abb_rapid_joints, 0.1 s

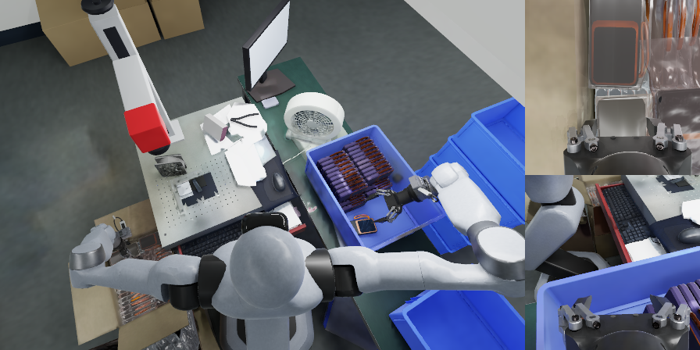R joints -51 -30 -12 96 62 34 -82, 245 -409 190, -6 66 -75, 100 9 0, 85. L joints 25 -19 62 -49 -20 -8 37, 260 676 -242, 0 0 -100, -92 -39 0, 67. Camera -107 8 1214, 46 -2 -89, -6 -100 -1
T_ROB_R: MoveAbsJ [-50.6,-29.5,-11.5,96.2,62.0,33.8,-81.9], vmax, fine, tool0;
T_ROB_R: g_MoveTo 85.1;
T_ROB_L: MoveAbsJ [25.1,-18.5,62.2,-49.3,-20.1,-8.0,37.0], vmax, fine, tool0;
T_ROB_L: g_MoveTo 67.1;

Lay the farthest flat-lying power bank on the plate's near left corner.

T_ROB_R: g_MoveTo 85.9;
T_ROB_L: MoveAbsJ [25.0,-18.0,62.1,-49.7,-20.0,-8.1,37.0], vmax, fine, tool0;
T_ROB_L: g_MoveTo 26.5;
